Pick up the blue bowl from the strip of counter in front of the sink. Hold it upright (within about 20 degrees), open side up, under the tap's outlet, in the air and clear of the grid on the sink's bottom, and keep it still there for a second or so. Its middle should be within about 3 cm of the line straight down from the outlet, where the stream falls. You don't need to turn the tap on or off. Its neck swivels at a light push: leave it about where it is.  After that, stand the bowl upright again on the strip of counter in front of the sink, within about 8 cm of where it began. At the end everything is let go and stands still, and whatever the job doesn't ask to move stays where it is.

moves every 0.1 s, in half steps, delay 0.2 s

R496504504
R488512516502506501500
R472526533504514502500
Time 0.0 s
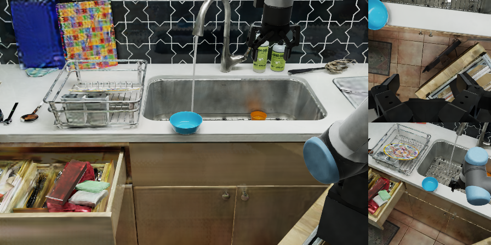C531 R563607508498600502599502510085

R455544549507524504500
R439562559508530506500
R430576564509534509500
R422588564508538511500
R413598559508542511500
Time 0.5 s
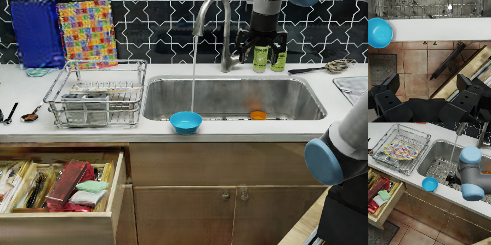C531 R553617519495600508600506492085

R407608552507546512500
R406614541507546517500
R410618529506546519500
R414616516504546520500
R421612506502544519500
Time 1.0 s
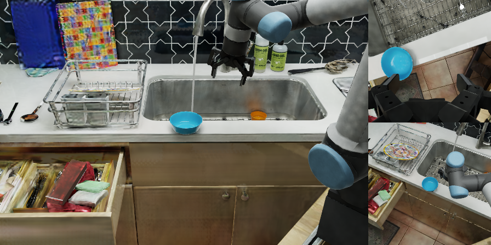C531 R530642532486597519588521457085

R431606495501540521500
R440596486502536519500
R452584481500532518500
R462570481498526513500
R475554483497520510500
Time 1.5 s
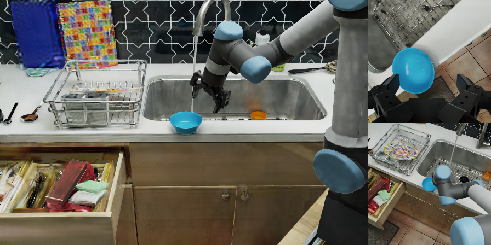C531 R515662531478594526567534434085

R487536487497512505500
R496518489498506504500
R501510494
R503506495
R503506495
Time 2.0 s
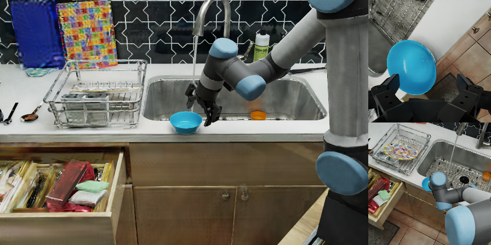C531 R512667530476593527561536429085

R503504495
R503504495
R502504496
hold
hold
hold
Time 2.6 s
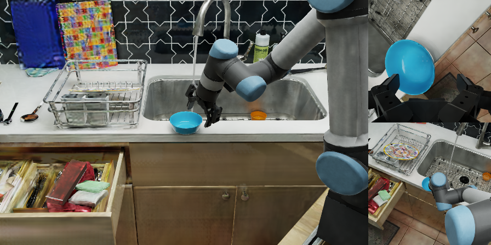C531 R513668529477593527561536429085

hold
R499512502500500500460
R497524505500500500460
R498532508500500500460
R498528508500500500475
R498528508500500500490
R496530509
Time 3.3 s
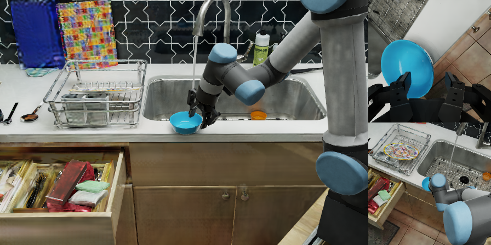C531 R512673530476593527561536429042

R497530510
R497526510
R498516508
R496514507
R496512507
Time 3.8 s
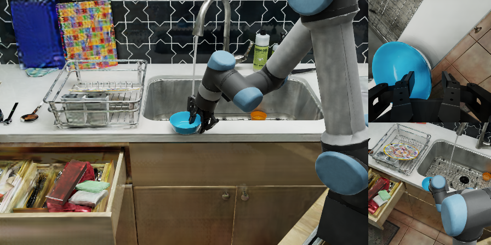C531 R512678531477594527561535429042

R496510507500500500460
R499504506500500500460
R499498506500500500460
R499498506502500501476
R498498504502500501491
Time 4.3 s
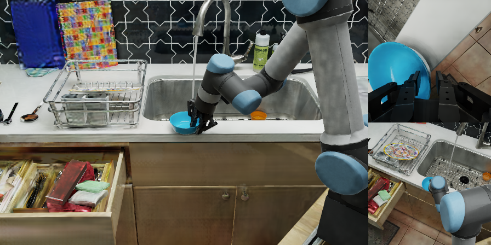C531 R511680532477594526561535429006

R498498504
hold
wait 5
R500488500
R500476500
R500470500
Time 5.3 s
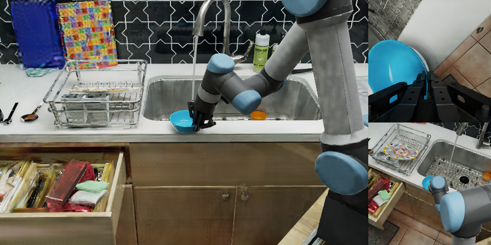C531 R511680532476593527561536429004

R499468502
R499466502
R499466502
R500478500
R500488500
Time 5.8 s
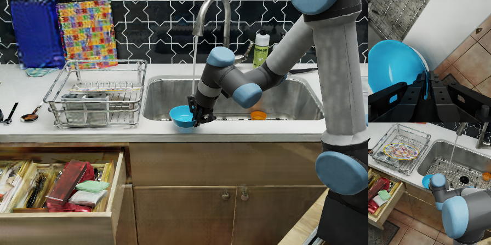C531 R511673532477593527561536429004

R499494502
R500496500
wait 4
R497498519
R490496569
R484492641499500497496
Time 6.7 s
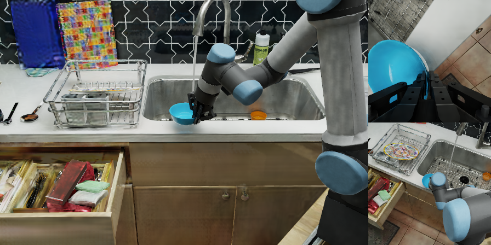C531 R511672534476593527561536429004

R487492708
R503492751
R528496773
R550496768
R567500743
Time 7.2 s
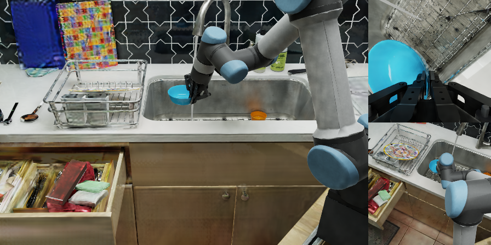C531 R510669577477594527561535429004

R568502692
R551504623
R524506554
R505508512
R501508498
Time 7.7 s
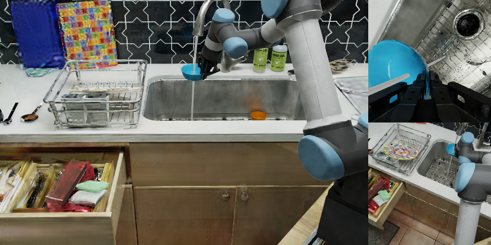C531 R522668616477594527561535429004

R499508497
R499508497
R498506499
R500504500
hold
hold
